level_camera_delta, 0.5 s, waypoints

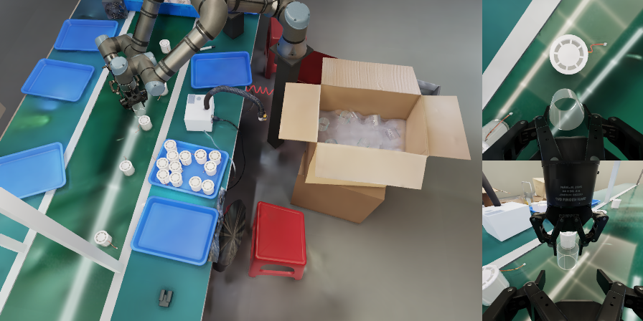R -571 1391 1117, 45 49 -75, -86 0 -52, 87. L -531 1411 1053, 0 100 0, -86 0 -52, 57. Camera 1466, 0 88 47, 100 0 0

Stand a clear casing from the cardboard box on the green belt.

R500500500500500500500 L500510500500500500512
